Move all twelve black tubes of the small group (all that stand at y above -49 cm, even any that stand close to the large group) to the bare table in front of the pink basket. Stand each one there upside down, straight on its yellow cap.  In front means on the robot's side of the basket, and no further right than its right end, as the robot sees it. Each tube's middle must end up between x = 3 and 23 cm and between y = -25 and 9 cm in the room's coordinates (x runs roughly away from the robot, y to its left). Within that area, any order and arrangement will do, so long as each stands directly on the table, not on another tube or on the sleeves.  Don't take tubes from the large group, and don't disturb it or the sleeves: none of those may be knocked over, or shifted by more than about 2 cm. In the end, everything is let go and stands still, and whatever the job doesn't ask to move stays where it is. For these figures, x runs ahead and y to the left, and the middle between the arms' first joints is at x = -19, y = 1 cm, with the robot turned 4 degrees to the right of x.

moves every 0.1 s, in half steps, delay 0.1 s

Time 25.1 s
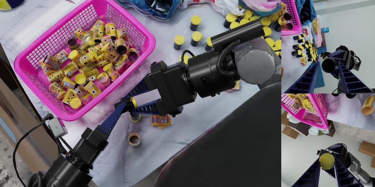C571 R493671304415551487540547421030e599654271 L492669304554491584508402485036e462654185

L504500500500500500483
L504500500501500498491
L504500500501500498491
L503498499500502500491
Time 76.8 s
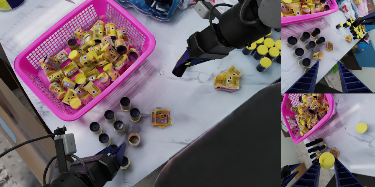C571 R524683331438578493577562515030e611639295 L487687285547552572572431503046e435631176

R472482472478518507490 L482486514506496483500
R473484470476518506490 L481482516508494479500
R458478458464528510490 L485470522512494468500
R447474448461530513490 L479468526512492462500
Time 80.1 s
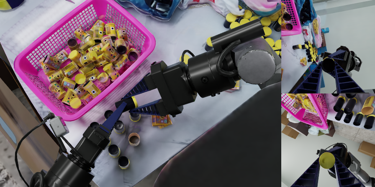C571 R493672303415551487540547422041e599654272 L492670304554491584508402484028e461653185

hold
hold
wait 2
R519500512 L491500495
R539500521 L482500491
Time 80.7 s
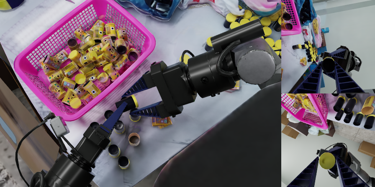C571 R494671304415550486541547422042e601653272 L492670304555491583508402484028e460653185

R552506533509496493500 L466508487494500511490
R553508535518492486500 L459514484490500520490
R552512543529486479500 L457516484487502534490
R552514548538480474500 L455520483483502540490
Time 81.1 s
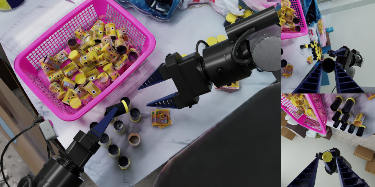C571 R505674311421560488550552431042e606649278 L484674301555505583522403492028e452648182

R550520553541478471500 L457522484481504544490
R548522555541478471500 L461524483481504544490
R544526553539478470500 L461526485484504543490
R541530554539478470500 L463530486484504543490
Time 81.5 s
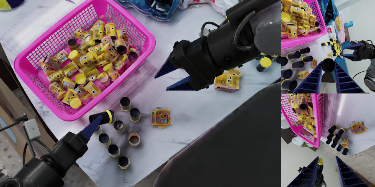C571 R516679322438578497571555457042e609643289 L475680297550535580552415505028e437634180

R539534555539478472500 L464534487482504542490
R540536554539478472500 L467534485481506544490
R538538553539478470505 L469538486481506544490
R534540551539478470505 L472536489482504542490e492492521
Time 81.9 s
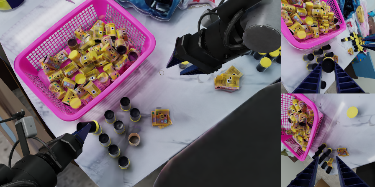C571 R524687334455588514587546485044e610638296 L466689294535560572576437515028e428623185

R530542550539478470500 L474542490482504542490e508520518
R529546547537478471500 L477542493483502540490
R526550544537478471500 L479546492480502542490
R526554544539480470500 L484544496480504542490
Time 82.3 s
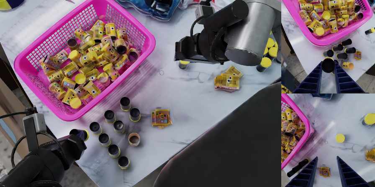C571 R531696345471590534596527510047e610637299 L460699292514578561592468521028e429626191

R518556532536480473500 L491544496483502539490
R513558522531480475500 L493546497484502537490
R507546511523484479500 L497536497485502528490
R501532503518488486500 L498524499490502522490
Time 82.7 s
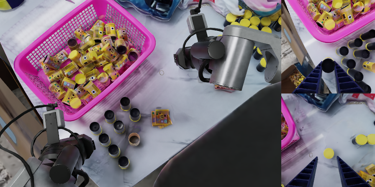C571 R535707351482584552596504527047e608639298 L458708291493586551598495521028e433632200

R497514501511494493500 L497510501496500511490
R501506498 L501504498
hold
hold
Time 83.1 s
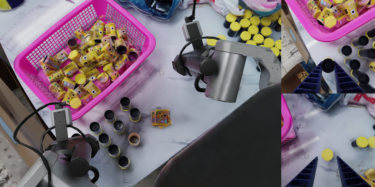C571 R535709351483582555595500530047e607641297 L458709291489586549598500521028e435634203

hold
R498518506 L498516499
R496538511 L498532499
R497544507 L501540496
R498540510 L501536498
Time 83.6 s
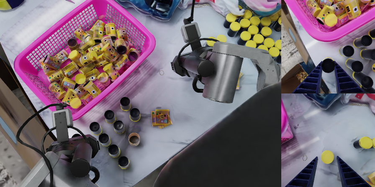C571 R534714353483582555596500529047e605642296 L458714291489586549598500521028e436635203

R498526506 L501524498
R499514504 L499516497
R497504501500500500472 L500508500498500499514
R497502501500500500472 L501504498498500499514
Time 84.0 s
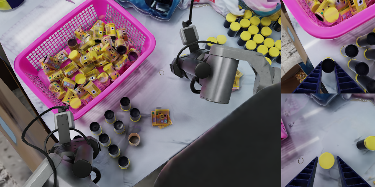C571 R534718354483582555596500529036e604643295 L458717291489587549598500522031e437636203

R498500499500500500483 L500500500500500500510
R498500499500500500489
R498500499500500500489
R498500499500500500489
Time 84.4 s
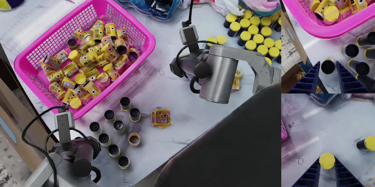C571 R534718354483582555596500529030e604642296 L458717291489587549598500522040e436636203

hold
R500476500 L500476500
R500454500 L500452500
R495430502490504509490 L502442507506500489500
R496420500481508516490 L504450506512500479500
R491416501476516523490 L505450504516498470500
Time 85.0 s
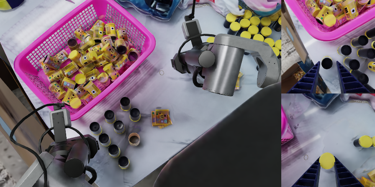C571 R534707352481585549596507525030e606640298 L458708291496585552597492522040e433632199

R485426490468520528490e511484511 L512448502519498460500
R476428472463522531490e503494503 L512446507520498458500e484474440
R471430459463522529490 L513450505520498458500e489478449
R460440446463522529490 L516450508521496457500
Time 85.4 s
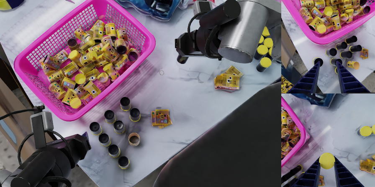C571 R530693345469591528595531505030e608637300 L463696292521574563589459518040e429626189

R457446445465522531490 L513454505519496460500
R455452438463522531490 L517454506519496460506
R456456436463522529490 L519458505518496458506
R452460435463520531490 L521462508518496458500
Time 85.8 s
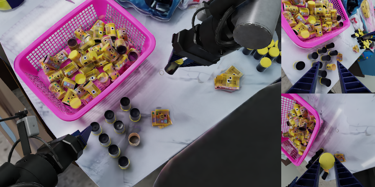C571 R520683332452587509585549478030e606640297 L468686294541555573572432511046e429624183

R452464435463520531490 L524458511519494456500
R449468436461522530490 L528460511520494454500
R446470434461522530490 L528462511519496456500
R443472436461522530490 L529466513519496456500
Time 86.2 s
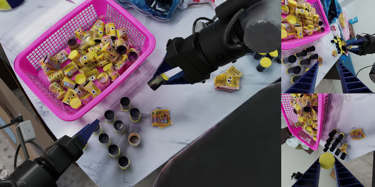C571 R509676318434575494567555451030e604647288 L476677296553528580546411500046e438635179

R442474437461522530490 L530468516518494458500
R442480444464520527490 L531476514516494459500
R445486449467518526490 L533480515517496461500
R457490462473514520490 L523490513513498471500
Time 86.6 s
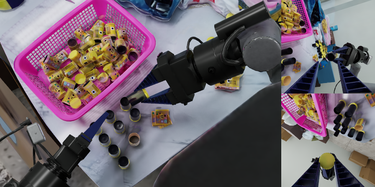C571 R497672307419557488547552428030e600653276 L483670299556500583517402488046e451647180

R471498476477512515490 L514500509509498478500
R485500490488506508490 L502502505504498489500
R497502497e508496501
Re512496507
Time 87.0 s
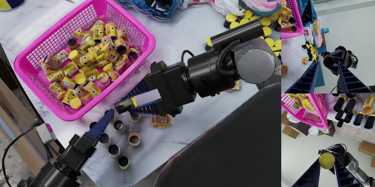C571 R493672304415551487540547422030e597655270 L485670300555491583508402484046e458652183

hold
hold
hold
L525498514
L548498527
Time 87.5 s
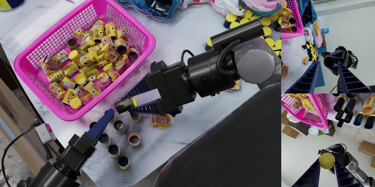C571 R493672304415551487540547421030e598654271 L486671301554492584509402485046e458652184

L548494520
L527494513
Re514494508 L511498506500500500472
Re514494508 L507498503500500500472
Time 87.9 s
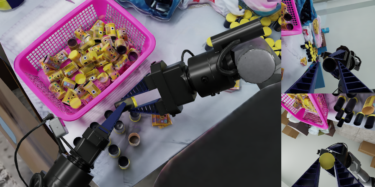C571 R493671304415550487540547421030e599654271 L492670304554491584508402485034e460653185

L504498501500500500484
L502500501500500500491
L502500501500500500491
L502500501500502500491
R500500496500500500514
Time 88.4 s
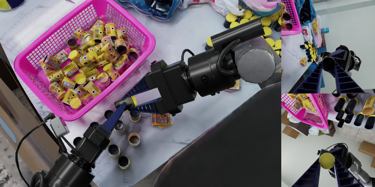C571 R493672304415551487540547421030e600654272 L492670304554491583508402484028e460653185

R499500497500500500513
R501500498500500500510
R502500505
R502500505
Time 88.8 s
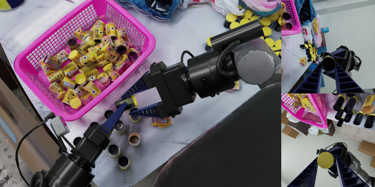C571 R493672303415550486540547421043e600654272 L493670304555491583508402484028e460653186

hold
hold
R519500512 L491500495
R539500521 L482500491
R560508538505502487500 L468508483494498511490
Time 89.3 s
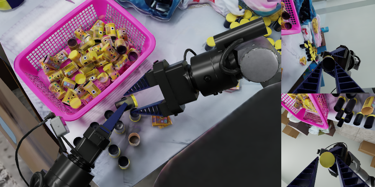C571 R496671305414550487540547421043e603652274 L491670303555491583508402484028e458652184

R571514549507504475500 L460516476489500524490
R575518561514506463500 L460522470484502537490
R577522572518508451500 L461526468480502546490
R575522578519508450500 L465528468479504550490
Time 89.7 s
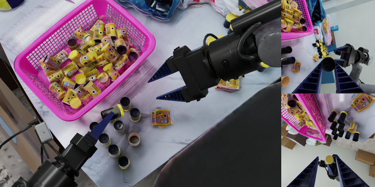C571 R513676318431572495548541423043e608646282 L482676298554516583532405497028e447643179

R571526578518506451500 L469530469480504548490
R570532576517506451500 L471532470482506549490e425414501
R569536578517508449500 L471536470479506550490
R566538579517508449500 L480534475482506542490
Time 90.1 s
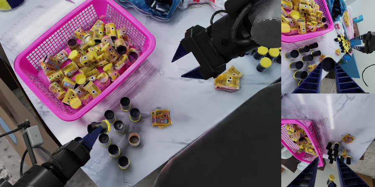C571 R528682334462592510557531424043e609638297 L474684291544547576563423511028e433628178

R535522543509504471500e496462550 L489520483489506530490
R535524543509504471500e494458549 L487526482488504532490
R559540565513506454505 L478542479482502542490e515530499
R565546576515508448505 L479548481480502548490
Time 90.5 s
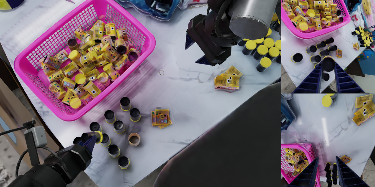C571 R539689347490598520561522424044e605632308 L469692287530567568582446517028e429623182

R561552575515508448500 L482548485478502547490
R560556572515508448500e435484542 L488550487479504545490
R549562562515508450500e430490533 L493548491481504544490
R547562556513506454500 L498548493481504540490
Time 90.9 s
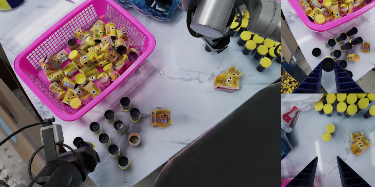C571 R551700362527591531562508422047e593630315 L465703284503583556596481522028e433632189

R527554531509504465500 L501536496484502530490
R516540515509504471500 L499526497489502524490
R505522504504502484500 L501514498495502513490
R502506501 L502504501e508510501
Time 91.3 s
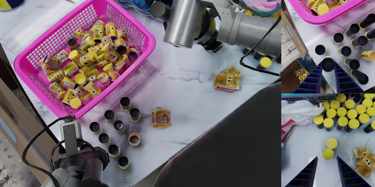C571 R555709366545582535561500420047e581632317 L465709283490587549598500521028e438638196

hold
hold
hold
hold
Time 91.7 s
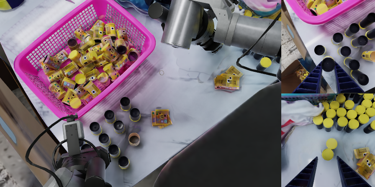C571 R555708367546582535561500420047e580632316 L465709283489587549598500521028e439639196

R506520502 L498518499
R509540504 L498534499
R514544503 L501540496
R513540505 L501536496
R509526504 L501524496
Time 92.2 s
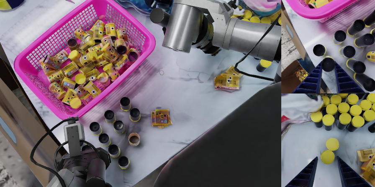C571 R556716368545582535561500421047e579634315 L465716284489586549598500521028e440640196

R506514500 L503514497
R502506501500500500472 L503506499501500498514
R502504501500500500472 L503502499499500497514
R502502501500500500483 L501502498498500499510
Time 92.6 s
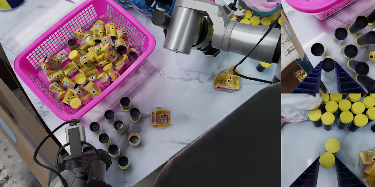C571 R557718368546582535560500420030e578634315 L465718283490587549598500521039e441641196

R502502501500500500489
R500502500500500500489
R500502500500500500489
hold
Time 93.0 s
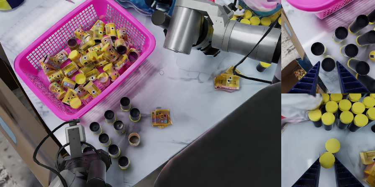C571 R557718368546582535560500420030e579633315 L465718283490587549598500521040e440640195

R498478499 L500474500
R498454499 L500452500
R494432500497498514490 L502442507509500488500
R490424498493496525490 L506448507513498477500
R480416484490494539490 L504448506517496466500
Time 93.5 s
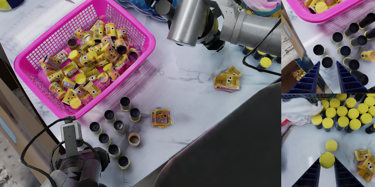C571 R557706367539586532561502421030e588629317 L465708284496585552597491521040e436636192

R462414464485492550490e601446504 L509442510521498455500
R443420442485490552490e590452494 L507440511522498453500
R428428424487490551490 L508442514522496453500e487466450
R420442407485490550490 L509448516522494453500e491472462
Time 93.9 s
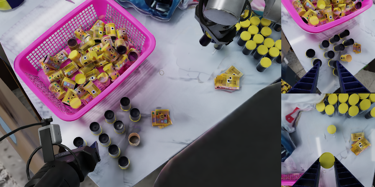C571 R545691355502598522562516424030e604622315 L470695286525572565587454517040e431627183

R420448407485492550490 L506450517522494453500
R418454407485492552490 L511456515518498458506
R452474445491496531490 L502476511512496475506
R451476443491494529490 L506476513510496474500e518524487
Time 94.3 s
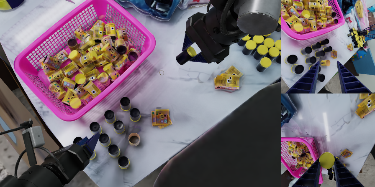C571 R530683339470595512559528424030e614623309 L472686290542553574570429511046e430624179

R462480458493496523490 L507480509509498478500
R452478441491494531490 L509470516514496469500
R424470420486492544490 L520458520519496456500
R411470402483492549490 L523460524521494450500
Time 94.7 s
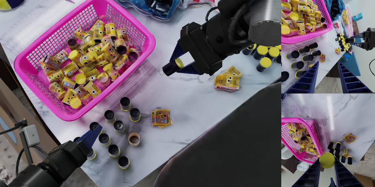C571 R518678326447585502554536424030e616629301 L477678293552532579550413502046e437633177

R410470406483492551490 L522462526520494452500
R412476411484492547490e482564429 L526470527518494453500
R415482419484494543490e471562431 L529478526518496458500
R436488444487494534490 L523490517515496467500
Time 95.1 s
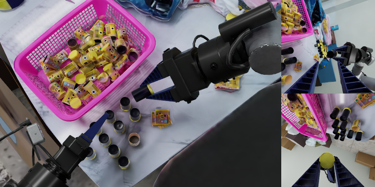C571 R498672308421560491544546423030e614640289 L483670299556501583519402488046e451647180

R457496467490496526490 L513498511510496474500
R480500486493498512490 L505502504503498486500
R496504494 L500504500
hold
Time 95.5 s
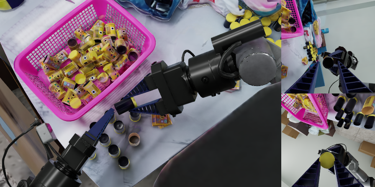C571 R493672304415551487540547421030e611645283 L485670300554491583508402484046e458652183

hold
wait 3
L524502511
L548502520
L549498518
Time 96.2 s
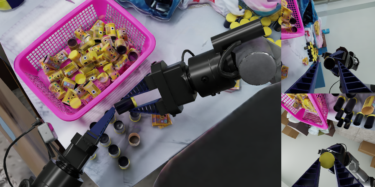C571 R493672304415551486540547421030e611645283 L489670302554492584508401485046e459652184

L528498511
L513498505500502500472
L506498502502502501472
L502498501502500501484
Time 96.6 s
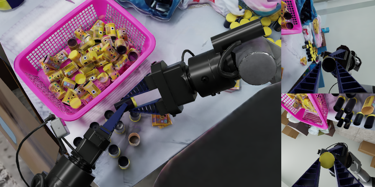C571 R493672304415551486540547421030e611645283 L493670304554491583508401485028e461653185

L502500501500500500491
L502500501500500500491
L502500501500500500491
R498498499502500501514
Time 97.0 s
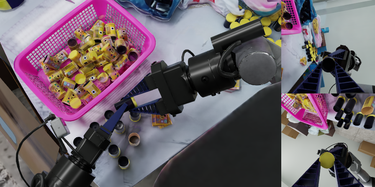C571 R493672304415551486540547421030e611645283 L493670304554491583508402485028e461653185

R498498499502500501514
R500500500500500500510
hold
hold
